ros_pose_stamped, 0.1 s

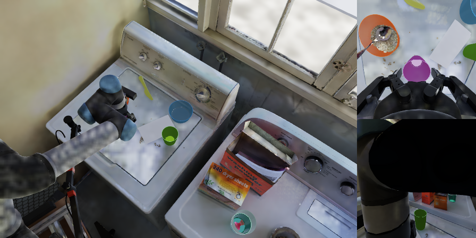R 603 181 93, -1 0 -100, 16 -99 0, 85. Camera 319 -397 1227, 35 30 -89, 64 -77 0
pose: {position: {x: 0.6029, y: 0.1812, z: 0.0933}, orientation: {x: -0.997, y: -0.080, z: 0.004, w: 0.002}}
gripper: {position: 0.0847}

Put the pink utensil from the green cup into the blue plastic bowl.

pose: {position: {x: 0.6030, y: 0.1682, z: 0.1489}, orientation: {x: -0.996, y: -0.092, z: 0.003, w: 0.002}}
gripper: {position: 0.0850}
